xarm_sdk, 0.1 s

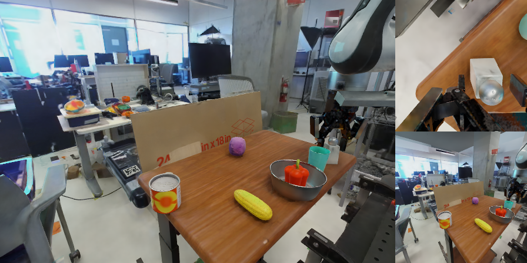R 467 -195 47, 0 0 -100, 64 77 0, 58. Camera 266 426 293, 77 -54 -34, -57 -82 -1
arm.set_servo_cartesian([467.2, -195.0, 47.1, -179.9, 0.1, 139.9])
arm.set_gripper_position(563)

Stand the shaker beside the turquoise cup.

arm.set_servo_cartesian([466.3, -194.5, 49.8, -179.9, -0.1, 140.0])
arm.set_gripper_position(569)
